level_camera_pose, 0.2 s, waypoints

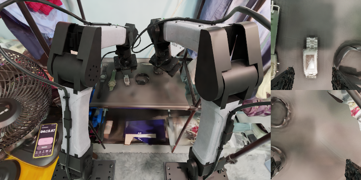R 137 452 488, 25 93 28, 71 2 -71, 81. L -48 501 536, 0 96 28, 99 -4 15, 48. Camera 573, -1 77 63, 100 1 0
R534613372525593528571502429081 L488625384500596528599496515048

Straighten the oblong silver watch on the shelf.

R534609374524591535571508430082 L487628383496597525599500517047
